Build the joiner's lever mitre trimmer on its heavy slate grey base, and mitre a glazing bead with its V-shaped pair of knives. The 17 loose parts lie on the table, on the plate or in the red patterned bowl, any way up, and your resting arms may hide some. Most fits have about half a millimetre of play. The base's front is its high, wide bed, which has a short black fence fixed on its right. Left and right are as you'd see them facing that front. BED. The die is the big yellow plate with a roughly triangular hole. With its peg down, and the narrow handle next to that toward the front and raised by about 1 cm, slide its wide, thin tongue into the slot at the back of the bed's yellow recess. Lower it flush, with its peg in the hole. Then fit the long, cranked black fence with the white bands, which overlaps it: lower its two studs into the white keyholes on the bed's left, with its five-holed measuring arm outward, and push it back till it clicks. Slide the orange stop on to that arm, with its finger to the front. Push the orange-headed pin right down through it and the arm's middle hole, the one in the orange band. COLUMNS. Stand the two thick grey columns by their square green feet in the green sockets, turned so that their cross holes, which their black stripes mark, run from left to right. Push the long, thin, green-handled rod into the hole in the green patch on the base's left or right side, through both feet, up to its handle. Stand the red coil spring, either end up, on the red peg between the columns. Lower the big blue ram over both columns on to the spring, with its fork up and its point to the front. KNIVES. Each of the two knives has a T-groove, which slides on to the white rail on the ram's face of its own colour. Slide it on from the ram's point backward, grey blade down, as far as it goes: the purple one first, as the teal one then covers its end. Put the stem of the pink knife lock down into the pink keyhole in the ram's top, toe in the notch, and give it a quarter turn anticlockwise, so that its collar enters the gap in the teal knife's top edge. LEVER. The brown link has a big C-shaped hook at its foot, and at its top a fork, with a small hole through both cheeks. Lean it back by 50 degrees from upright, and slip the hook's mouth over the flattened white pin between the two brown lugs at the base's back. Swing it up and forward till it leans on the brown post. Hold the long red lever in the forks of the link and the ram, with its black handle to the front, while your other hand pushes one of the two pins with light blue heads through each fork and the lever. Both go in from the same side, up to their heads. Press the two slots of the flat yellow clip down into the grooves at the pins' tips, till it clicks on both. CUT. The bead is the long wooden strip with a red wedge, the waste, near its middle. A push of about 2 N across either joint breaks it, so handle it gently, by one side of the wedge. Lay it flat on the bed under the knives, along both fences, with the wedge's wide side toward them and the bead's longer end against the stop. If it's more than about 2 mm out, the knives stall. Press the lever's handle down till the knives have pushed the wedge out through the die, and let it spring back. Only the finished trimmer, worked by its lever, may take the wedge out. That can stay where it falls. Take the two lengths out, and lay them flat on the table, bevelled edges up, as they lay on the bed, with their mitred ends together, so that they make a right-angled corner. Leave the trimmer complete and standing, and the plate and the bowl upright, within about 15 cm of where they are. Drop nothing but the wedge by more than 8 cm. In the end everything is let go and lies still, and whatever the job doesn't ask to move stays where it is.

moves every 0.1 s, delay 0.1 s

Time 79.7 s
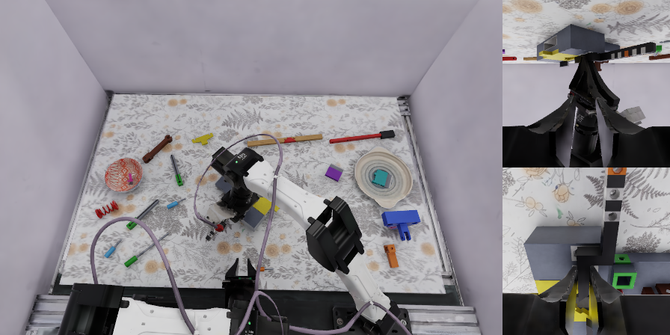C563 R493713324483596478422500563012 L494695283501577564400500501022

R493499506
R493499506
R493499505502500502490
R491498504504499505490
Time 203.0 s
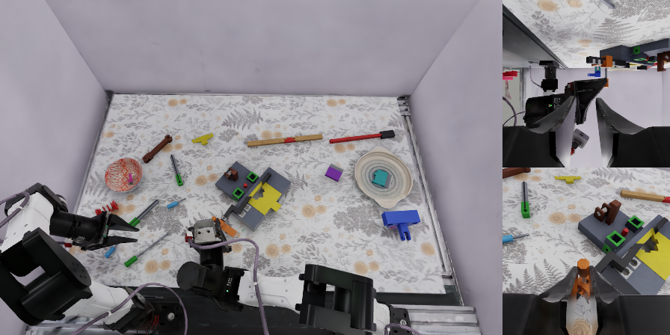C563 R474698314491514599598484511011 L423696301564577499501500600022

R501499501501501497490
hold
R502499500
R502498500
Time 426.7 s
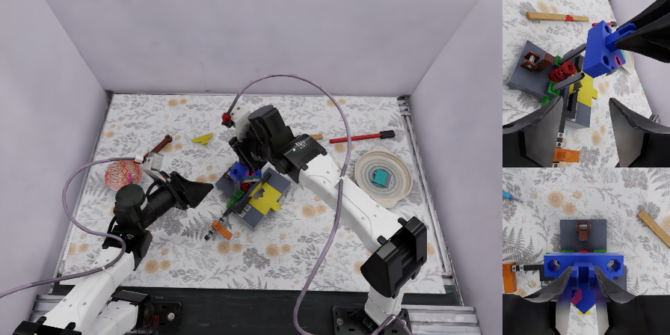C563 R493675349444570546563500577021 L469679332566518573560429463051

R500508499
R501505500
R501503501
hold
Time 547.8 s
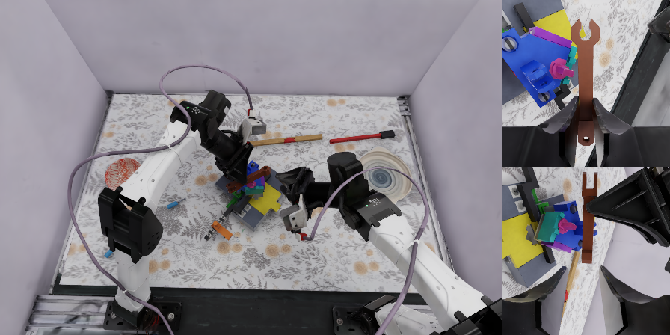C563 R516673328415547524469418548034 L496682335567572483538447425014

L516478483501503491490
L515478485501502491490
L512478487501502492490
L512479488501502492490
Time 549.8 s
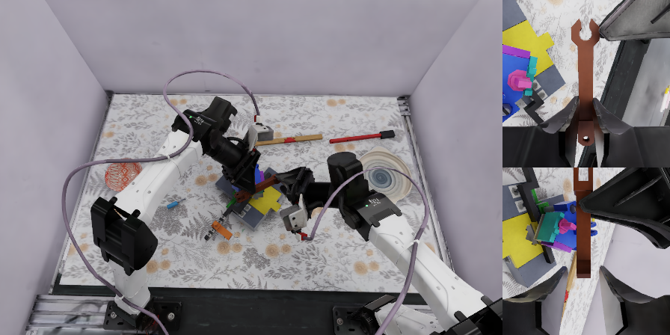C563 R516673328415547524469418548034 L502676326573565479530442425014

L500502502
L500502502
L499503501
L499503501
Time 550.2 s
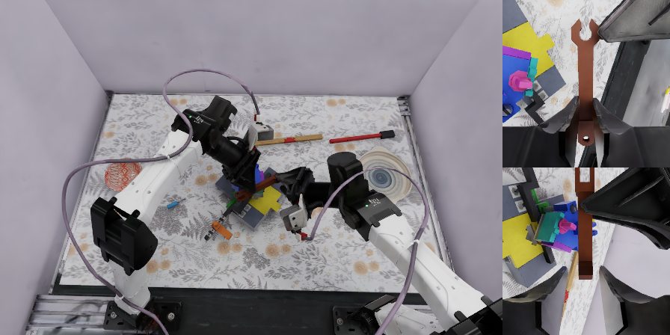C563 R516673328415547524469418548034 L502676327573565479530442424014

L499503501
L499503500
L499503500
L499503500
L499503500
L499503500
L499503500
R495501500500500500508 L499503500
R491503501500500499508 L499503500
R487504501499500499506 L499503500
R485505503 L499503500
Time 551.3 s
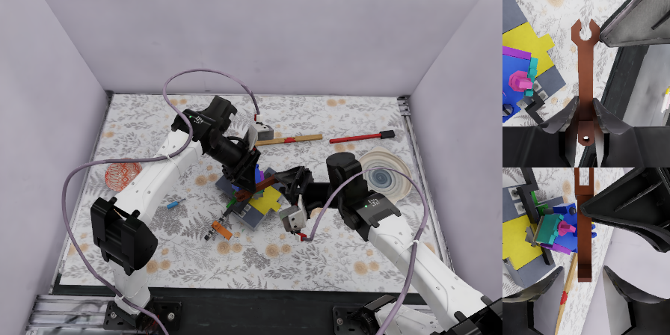C563 R514672327414546523468418547041 L502676327573565479530442424014

R486507507498502499500 L499503500
R487506509499503499500 L499502500
R490503510500504500500
R491501509501504500500
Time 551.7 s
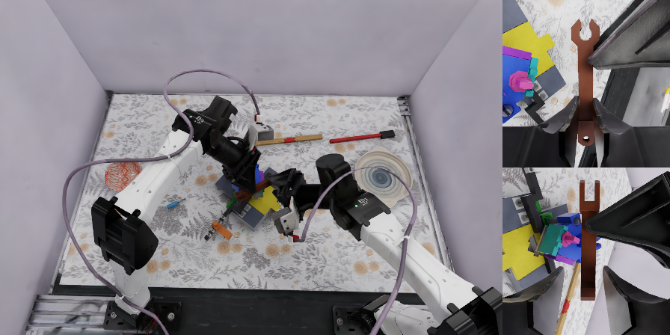C563 R510675327414548520466419548042 L502676327573565479530442424014

R491500509501504500500
R492502509500503500500
R492504508499503500500
R493503509499503500500
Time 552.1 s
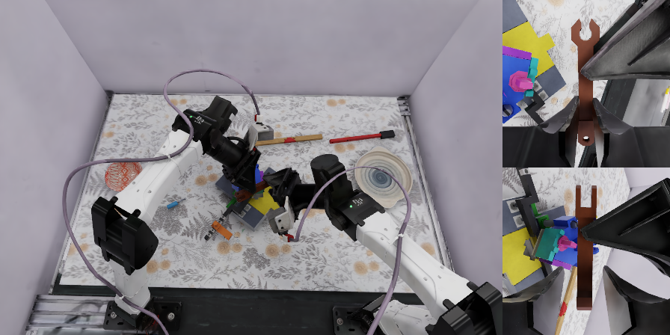C563 R508676328414547521467419547042 L502676327573565479530442424014

R494501508500503500500
R494500507
R496499507500503500500
R497498506500503500500
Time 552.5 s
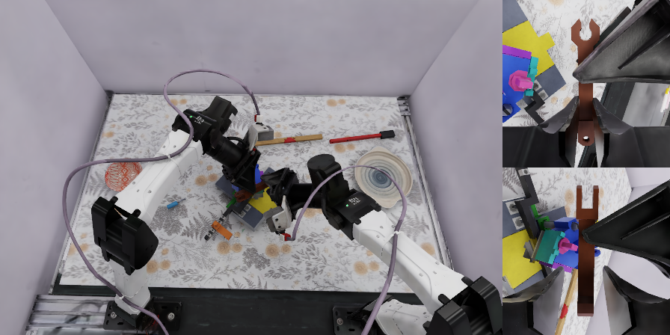C563 R507677328415547521467419548042 L502676327573565479530442425014

R498499506500503500500
R498499506
R498499506
R498499505
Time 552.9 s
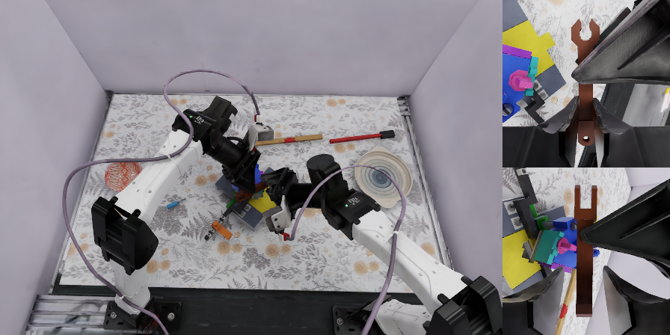C563 R506677329415547522467419548042 L502676327572566479530442425014

R499498504
R499496503
R499494502
R499495501
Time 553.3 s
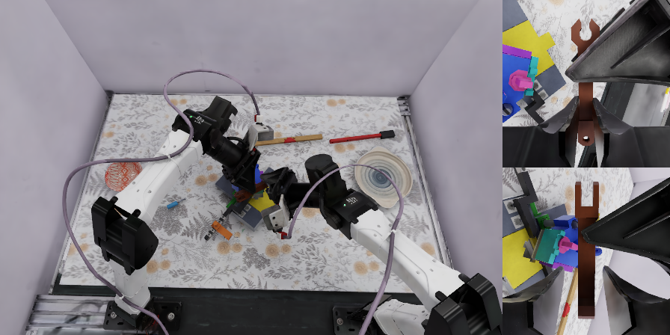C563 R506678329415548523468419549042 L502676327572566479530442425014

R499496501
hold
hold
hold
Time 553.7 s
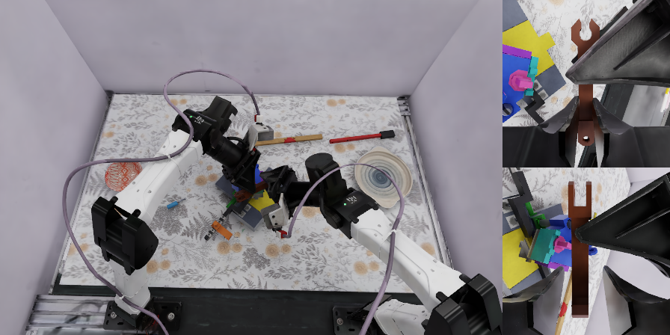C563 R506676330415547524468419548042 L502676327572566479530442425014

hold
R500502499
R500501499499500500460
R500501499499500500460
R500501499500500500472
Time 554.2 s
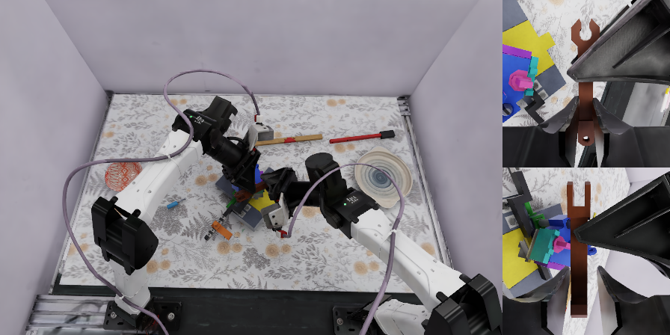C563 R506677330415548524468419549022 L502676327572566479530442425014

R499498500501499501486
R499498500501499501486
R499498500501499501486
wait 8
L500501500500500500516
L500501500500500500516
L500501500500500500515
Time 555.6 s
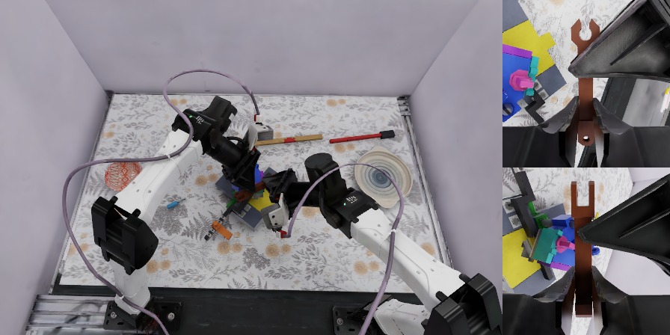C563 R506677330415547523468419549016 L502676327572566479531442425020

R502503499
R504506499498502497490
R504507499498502497490
R504507499498502497490
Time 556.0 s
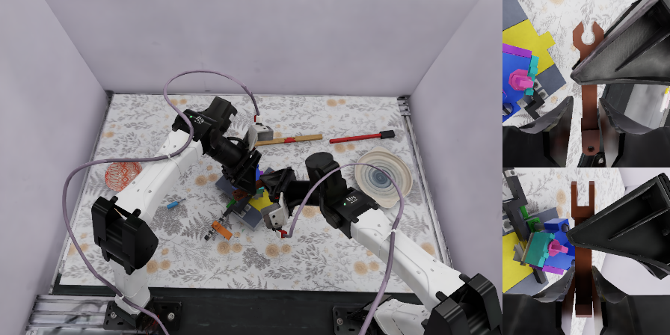C563 R505675330414545523469417547016 L502677327572566478531442425028

R504507499498502497490
R504507499498502497490
R504505499498501498490
R502504499
R501502499
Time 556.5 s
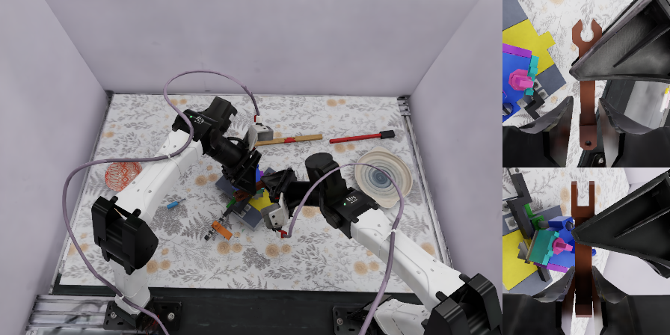C563 R506676330415547523468419549016 L502677327572566478531442425028

hold
hold
hold
L496497502500500500507
L491495503500500500507
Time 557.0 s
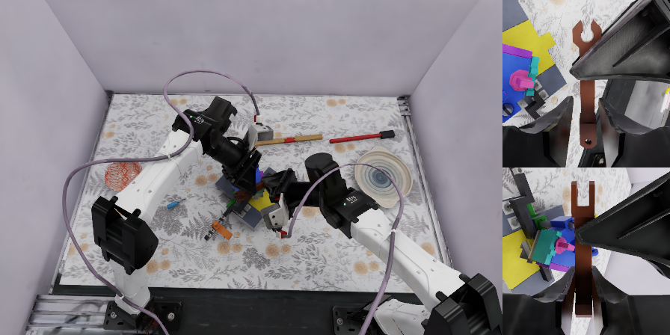C563 R506677330415548523468419549016 L502677327572566479531442425029

L487490504500500500505
L483485505
L480481507
L479481506
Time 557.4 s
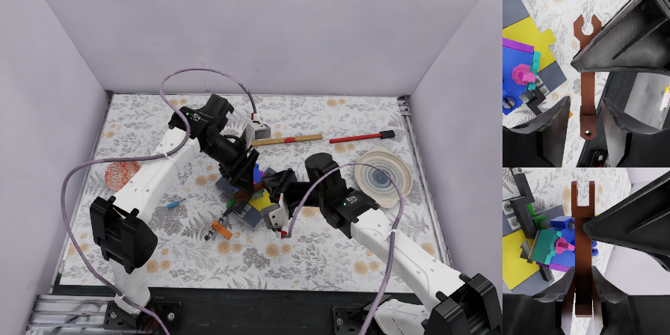C563 R506677330415548523468419549016 L500675328572566479531442425035

L483486503499500500500
L487489501498500499500
R510497506500502501490 L492492502498498498500
R520495513499504502490 L495493505498497497500
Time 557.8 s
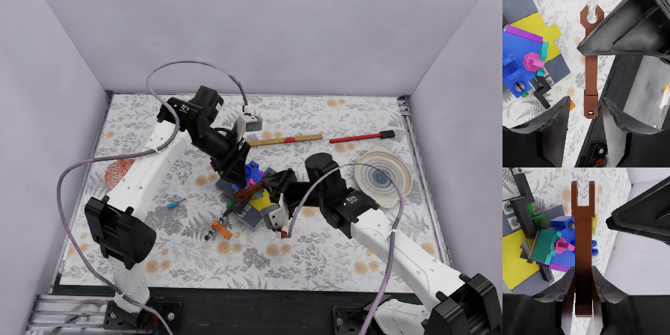C563 R506677330415548523468419549016 L495671330572566481533443425035

R531492519495507503490 L498492510498494495500
R538489522492511505490 L500492513498492494500
R526489513493507505490 L501492511498493494500
R517486510491509507490 L502492514497490492500
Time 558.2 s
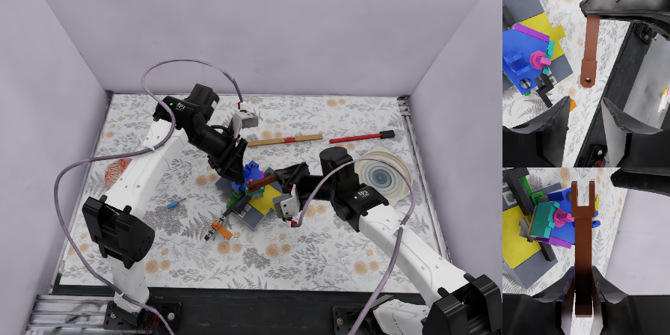C563 R516678336417548529474421555016 L494671332574566484535442427035

R512483509489511509490 L503489516497488490500
R510483511486516511490 L502486523496484487500
R508483513485518512490 L501478528497481484500
R501481513486520513490 L500469530498480482500
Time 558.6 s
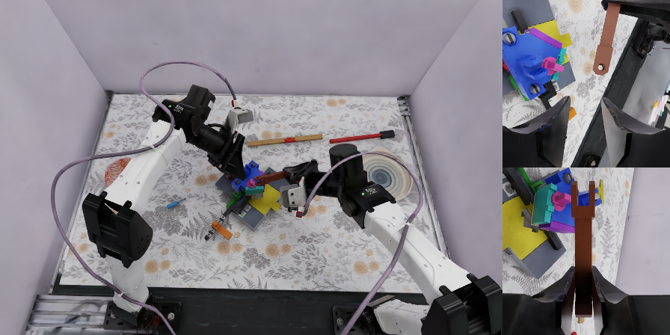C563 R521678338418548533484427566016 L494674337578562489541436435035

R496481514487520514490 L500464529499480480500
R493481514488521515490 L500462525500483481500
R491483514488522516490 L499464522500486481500
R486485511487521517490 L499465518501489483500
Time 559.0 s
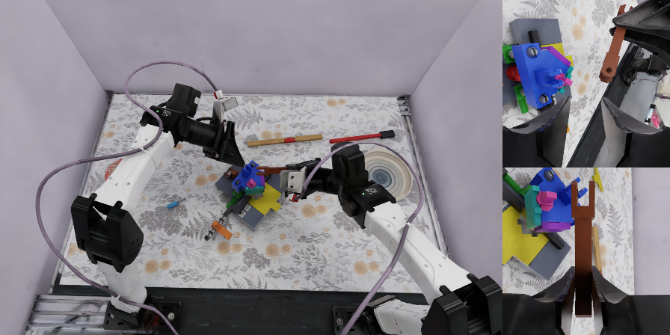C563 R521677341421545541504437577016 L494671345585552502545428448035

R485488510486521518490 L498467515501491485500
R485491509486521519490 L497469511501493487500
R484493509486521520490 L497469508502494488500
R483494509487520521490 L496471506502496489500
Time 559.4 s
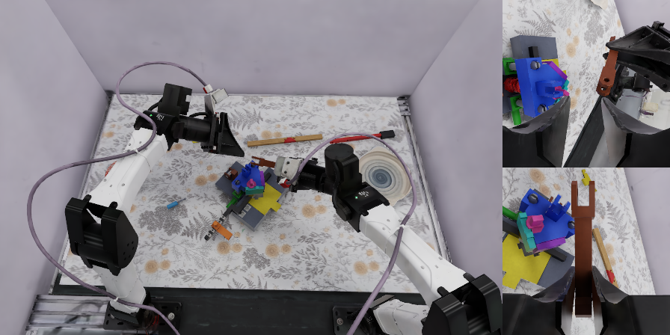C563 R517675342423539550526449582016 L493668350590543510543422455035

R482493509487519522490 L496472504503497490500
R482493510488518523490 L497474503504498492500
R483492509490517522490 L497477500504499494500
R487491509493514518490 L498478498504500495500
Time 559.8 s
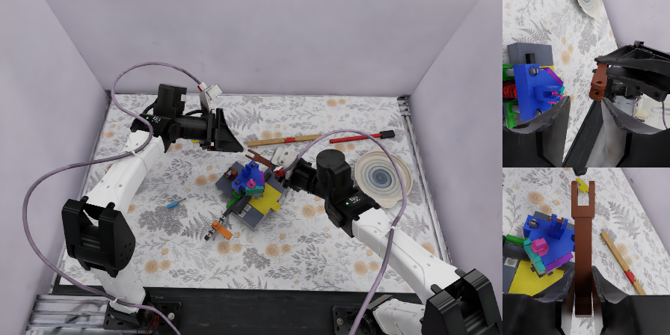C563 R513675342425533557546465582016 L493666352591539513540419458035

R488490509494512517490 L498479498504501496500
R489490509495511517490 L497480497504501496500
R490492509496510517490 L497481497504501497500
R490495507496509516490 L497482498504501497500
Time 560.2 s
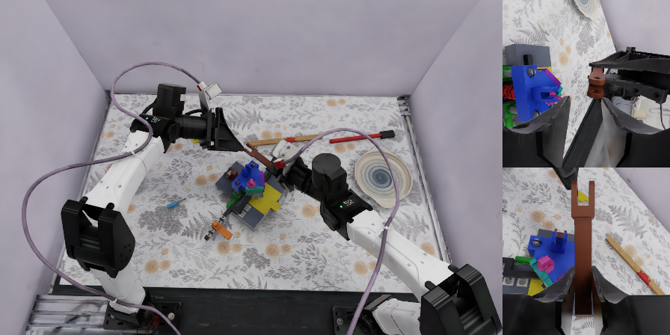C563 R510675343427528562558477578016 L493665352592537513539418458035

R491493508497508514490 L499486499504500498500
R492491508498507513490 L500492500
R493491508499506511490 L501497502
R495492507500505510490
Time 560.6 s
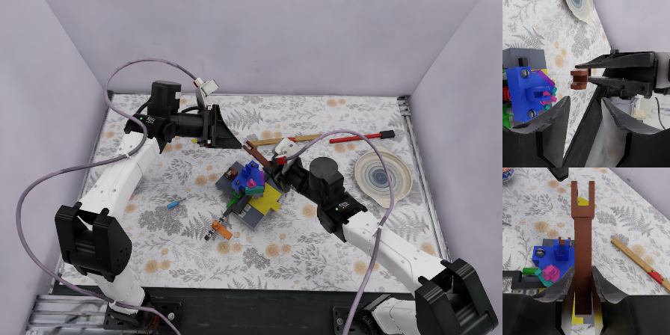C563 R508675344428523565564487576016 L492661351593534514537419455035

R495494506500504508490 L500502501
R496494504501504506490 L500502501
R496494504501503505490 L500502501
R496494504502503504490 L500502501
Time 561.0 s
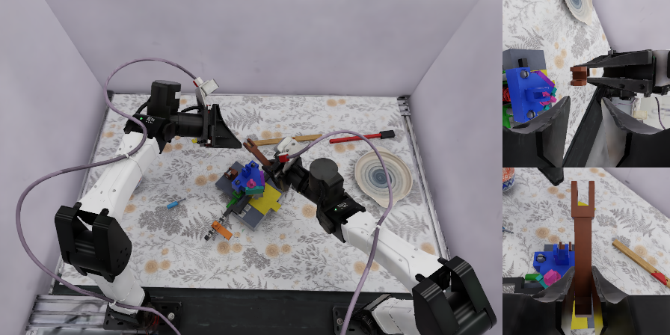C563 R508675345428521567566491574016 L492660351593534514537419455035

R496494504502502504490 L500502501
R497495504501502503490 L500502501
R499497503
R500499502
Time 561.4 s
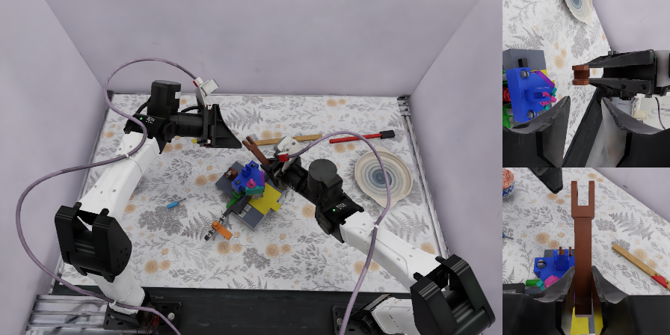C563 R507674346429518568568492573016 L492660351593534514537419455035

R500498501
hold
hold
hold
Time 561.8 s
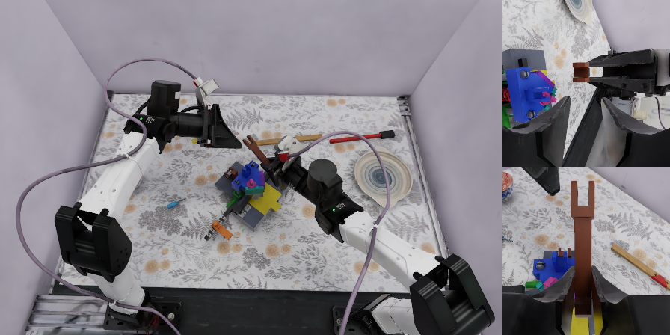C563 R507674346430518569569492572016 L492660351593534514537419455035

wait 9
L506503502500501500509
L512506503500501501509
L517509505500501501507
L520511506
L521510505
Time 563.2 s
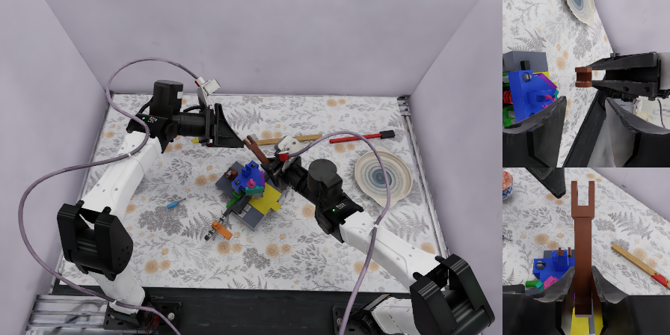C563 R507674346430518569569492572016 L494662352593535514538419455043

L519507504
L514504504
L512504503
L512505503
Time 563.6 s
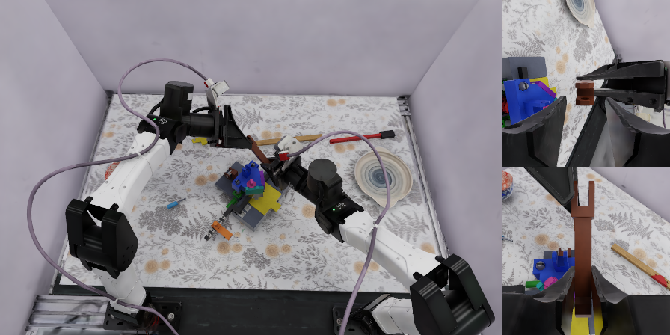C563 R507674346430518569569492572016 L498664353592535514538419455043

L512505502
L512506501
L511505501
L510505501
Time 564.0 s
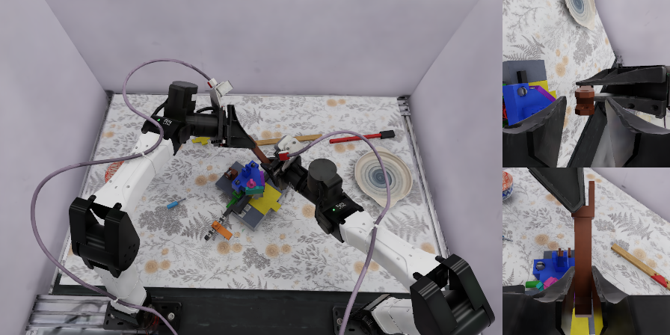C563 R507674346430518569569492572016 L500664353592535515538419455043

L508505501
L507505501
L506504500
L505503500
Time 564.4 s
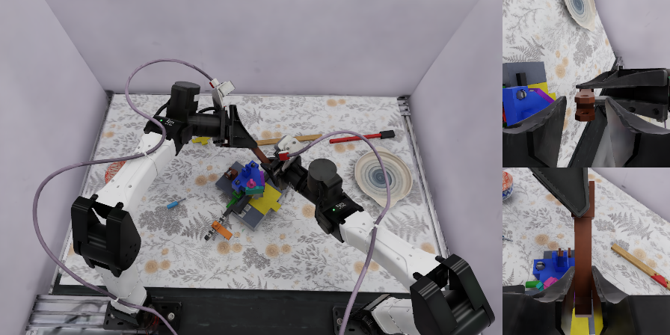C563 R507674346430518569569492572016 L501665354592535515538419455043

L505503499
L505503499
L505503499
L503502500
hold
